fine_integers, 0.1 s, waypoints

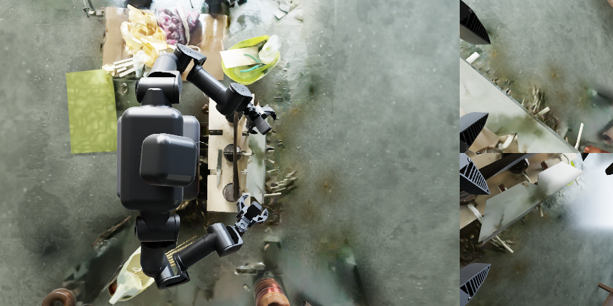R 383 -194 192, 42 45 -79, 79 -61 7, 94. L 425 156 151, 46 -30 -84, -76 -62 -20, 94. Camera 213 11 1996, 2 1 -100, 100 1 2
38349,-19390,19220,-24747,-12562,-8948,9440,42476,15558,15077,26309,-13470,8816,9440

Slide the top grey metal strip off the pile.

36849,-18541,20447,-23795,-14382,-7964,9440,41705,14243,15451,25595,-15451,7676,9440
